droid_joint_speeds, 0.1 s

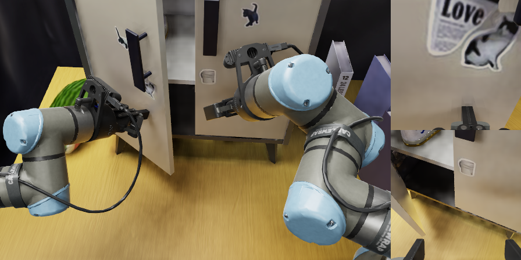R joints -23 -63 -111 -67 64 38, 387 -86 437, 60 24 -76, 37 -93 0, 87. L joints -80 -63 -137 -24 48 33, 436 118 352, 64 -58 -50, -67 -74 0, 0. Camera -198 -33 1039, 65 3 -76, 4 -100 0

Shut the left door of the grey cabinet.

[0.00, 0.00, 0.00, 0.00, 0.00, 0.00, 0.00, -0.65, -0.68, 0.32, 0.78, 0.82, -0.82, 1.00]
